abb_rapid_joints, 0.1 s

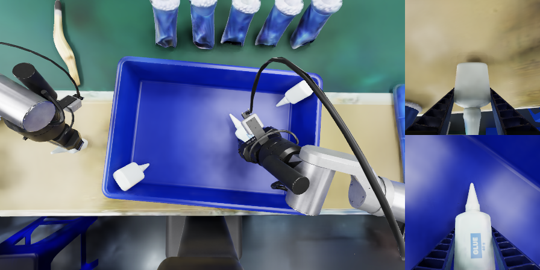R joints -54 -71 69 -130 -43 57 -42, 344 -148 56, 40 28 -87, 58 -82 0, 55. L joints -82 76 -98 -87 97 77 82, 312 406 67, -24 18 -95, -38 -92 -8, 56. Camera 300 -1 700, 6 -1 -100, 0 -100 1
T_ROB_R: MoveAbsJ [-53.7,-70.7,68.8,-130.1,-43.4,57.3,-42.1], vmax, fine, tool0;
T_ROB_R: g_MoveTo 54.6;
T_ROB_L: MoveAbsJ [-82.4,76.5,-97.6,-87.4,96.6,76.8,81.9], vmax, fine, tool0;
T_ROB_L: g_MoveTo 56.5;

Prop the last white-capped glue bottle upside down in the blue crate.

T_ROB_R: MoveAbsJ [-58.3,-70.9,67.4,-130.8,-54.3,64.5,-45.5], vmax, fine, tool0;
T_ROB_R: g_MoveTo 13.3;
T_ROB_L: MoveAbsJ [-81.4,84.9,-97.5,-99.9,91.1,68.1,73.5], vmax, fine, tool0;
T_ROB_L: g_MoveTo 15.0;
